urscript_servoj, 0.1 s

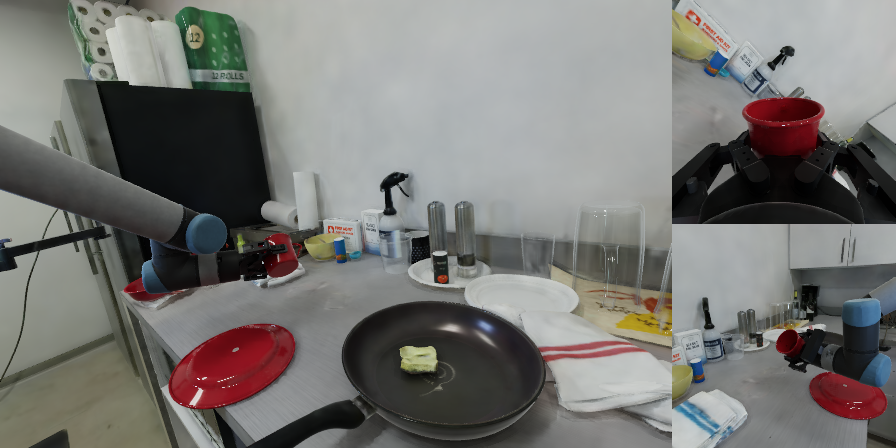R joints -172 -69 106 -30 120 136, 661 102 159, 92 -37 -10, -18 -66 73, 82. Camera 272 -533 392, 66 71 -22, 70 -70 -14
servoj([-3.0056, -1.1982, 1.8420, -0.5238, 2.0892, 2.3731])
rq_move(10)

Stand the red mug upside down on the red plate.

servoj([-3.0068, -1.1996, 1.8417, -0.5186, 2.0852, 1.8275])
rq_move(130)
